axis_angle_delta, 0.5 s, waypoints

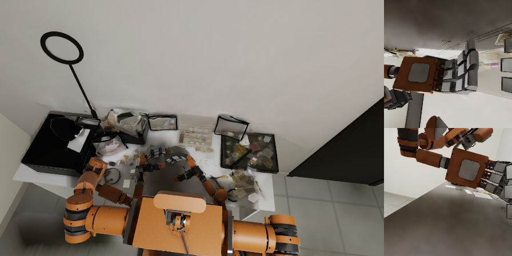R 329 88 119, -69 71 -13, -51 -35 78, 112, tips -128 -32 146, -221 -158 111, -198 -190 109, -171 -216 95. L 390 170 137, -2 -100 8, 59 -8 -80, 114, tips -132 42 141, -207 170 112, -182 201 109, -154 225 96. Camera -89 -36 1356, 53 4 -85, 10 -99 2

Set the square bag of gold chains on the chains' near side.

right position: 2.3 0.5 0.1; rotation: -0.67 -0.22 0.71 0.3; gripper: 11.2; thumb: 0.0 0.0 0.0; index: 0.0 0.0 0.1; middle: 0.0 0.0 0.0; ring: 0.1 0.1 0.0
left position: 2.5 0.7 0.0; rotation: -0.01 -0.82 -0.57 0.1; gripper: 11.4; thumb: 0.0 0.0 0.0; index: -0.1 0.1 -0.1; middle: 0.0 0.0 0.0; ring: 0.0 0.0 0.0
